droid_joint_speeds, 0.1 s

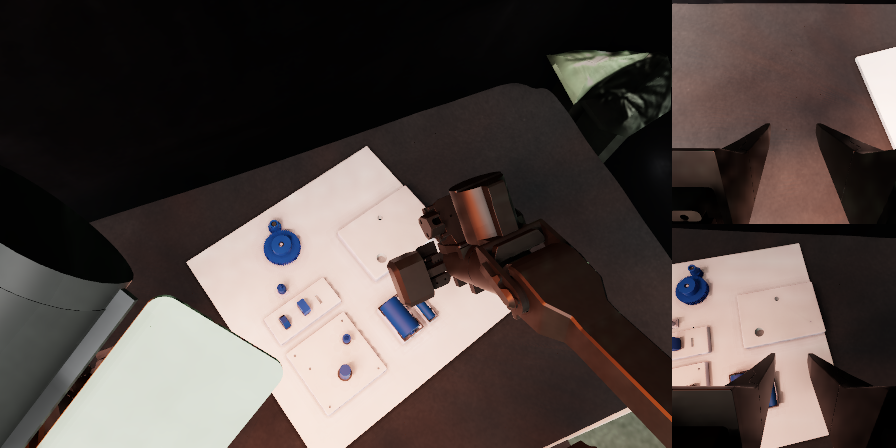R joints 4 79 54 -34 0 0, 340 -229 128, 52 4 -85, 7 -100 0, 29. L joints 2 84 54 -29 1 1, 358 260 110, 52 0 -85, 0 -100 1, 42. Camera 151 -6 778, 39 -14 -91, -36 -93 -1

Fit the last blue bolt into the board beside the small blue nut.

[-0.18, 0.00, 0.06, -0.05, -0.02, -0.03, 0.65, 0.00, 0.00, 0.00, 0.00, 0.00, 0.00, 0.50]
